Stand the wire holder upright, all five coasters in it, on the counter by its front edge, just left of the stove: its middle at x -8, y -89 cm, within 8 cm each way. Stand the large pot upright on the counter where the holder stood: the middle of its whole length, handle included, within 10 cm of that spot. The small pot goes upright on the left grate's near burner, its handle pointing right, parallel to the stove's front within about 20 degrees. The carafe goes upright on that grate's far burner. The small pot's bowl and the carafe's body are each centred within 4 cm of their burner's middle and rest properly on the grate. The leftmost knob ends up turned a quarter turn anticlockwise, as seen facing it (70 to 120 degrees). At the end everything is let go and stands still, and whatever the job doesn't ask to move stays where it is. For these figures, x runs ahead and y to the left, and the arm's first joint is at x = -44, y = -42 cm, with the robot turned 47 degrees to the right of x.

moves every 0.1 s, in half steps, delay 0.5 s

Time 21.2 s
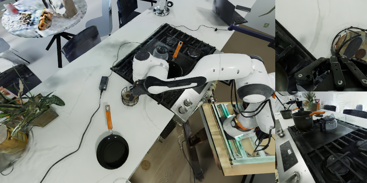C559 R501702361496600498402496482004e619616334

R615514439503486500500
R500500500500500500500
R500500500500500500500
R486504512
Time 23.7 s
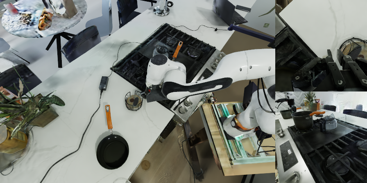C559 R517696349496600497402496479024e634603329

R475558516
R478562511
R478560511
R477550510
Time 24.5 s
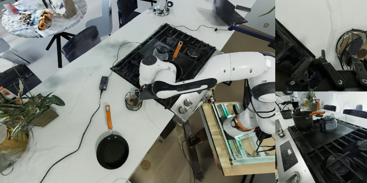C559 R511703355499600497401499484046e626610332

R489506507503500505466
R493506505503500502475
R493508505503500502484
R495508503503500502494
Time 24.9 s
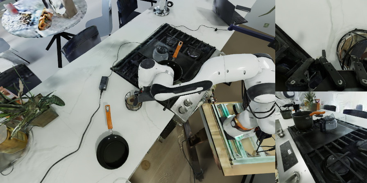C559 R509709355500600497401499484039e623612332

R495508503503500502495
R495508503503500502495
R496508505503500502495
R498508503
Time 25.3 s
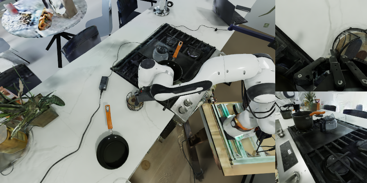C559 R508709355499600498401498484006e623612332

R499508502
R499508502
R500508503
R499486502
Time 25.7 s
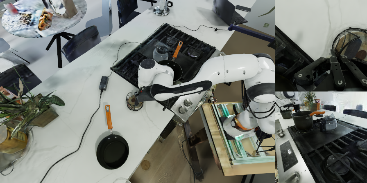C559 R508709356498600498401498484004e623612332

R499464502
R499464502
R499464502
R499464502
R499464502
R500466500
R501472498
R502484497
R503496500
R503504500
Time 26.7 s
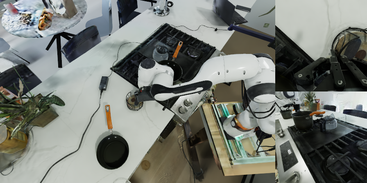C559 R508709356497600499401497484004e623612332

R502508501
R500508500
R500508500
R500508500
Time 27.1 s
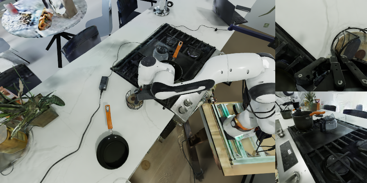C559 R508704356497600499401497484004e624611332

R497506500
R497506500
R497504500
R497502500
R494500501
R494500501
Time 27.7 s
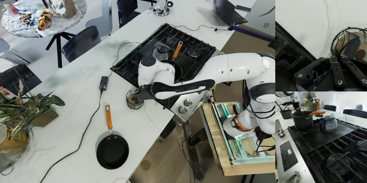C559 R508704356498600499401497484004e624611332

R494498501
R494498501
R494498501
R494498501
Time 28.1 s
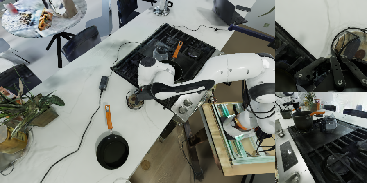C559 R508705356498600499401498484004e624611332

R494498501
R494498501
R497500500
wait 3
R520492485
R541482471500498500495
R563476456500494500495
R584470446500490500495
R599468443500486500495
R607468442500484503495
R612472443500480503495
R613476444500476503495
R615482446500474503495
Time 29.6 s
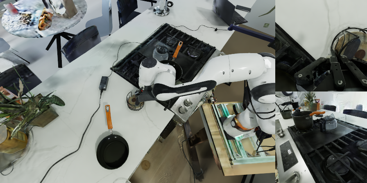C559 R510704353497600499402497483004e626609331

R611488448500472503495
R588492463500478503495
R580504467500480503495
R571510472500482503495
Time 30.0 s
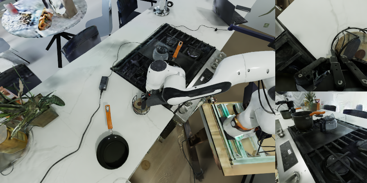C559 R519700345497600499403497477004e636603328

R563516476500484503495
R552520480500486503495
R541522487500490503495
R533520491500492503495
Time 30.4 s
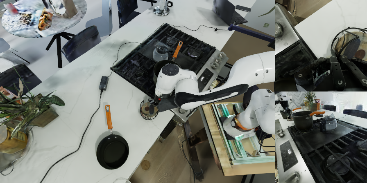C559 R530699338497600498406497467004e646598325

R528512494500492503495
R524510496500494503495
R521508496499494502495
R521510496
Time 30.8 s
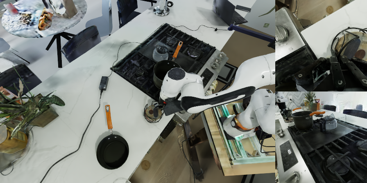C559 R536702335497600498408496462004e651596325

R520510498
R518512497
R515510497
R515506497
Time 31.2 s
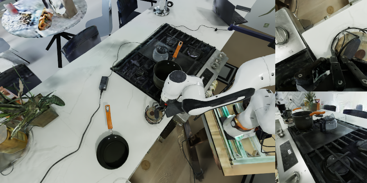C559 R537705334496600498408496461004e651596324

R512502497499496502540
R512500497499496502540
R512500497499496502540
R518502497498496499531
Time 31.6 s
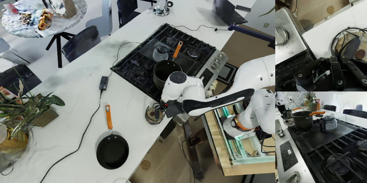C559 R538707334496600498408496461004e651596324

R519506495498496499523
R518508497500498497514
R515508497498498499505
R510504497
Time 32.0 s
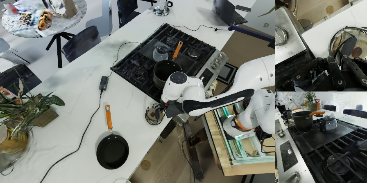C559 R538707334495600499408495461018e652596324

R504502498
hold
hold
hold
